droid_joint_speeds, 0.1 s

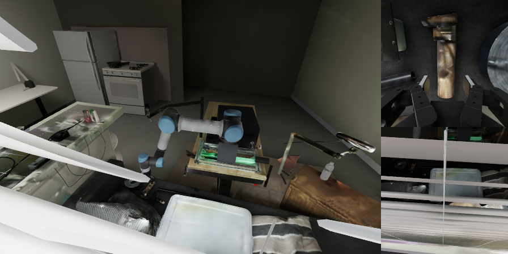R joints -264 -4 77 -161 -93 -70, 194 -624 -234, -5 1 -100, -24 -97 0, 54. Camera 1152 -27 990, -82 -20 -53, -23 97 0

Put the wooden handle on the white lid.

[0.00, 0.00, 0.00, 0.00, 0.00, 0.00, 0.37]
